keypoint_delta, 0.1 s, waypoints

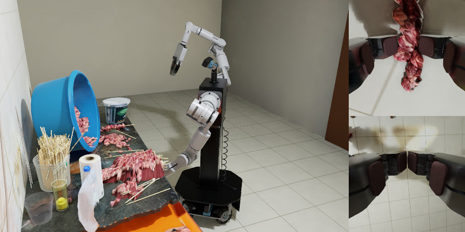R -22 602 2740, -34 94 5, -24 -14 96, 17. L -217 1635 1925, -11 99 9, 69 1 72, 22. Base. Head -5 62. Camera 1640, 0 34 94, 100 0 0

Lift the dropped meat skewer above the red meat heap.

R499500500501499504503501496 L501495504496500499502500505 B500500500 E501499
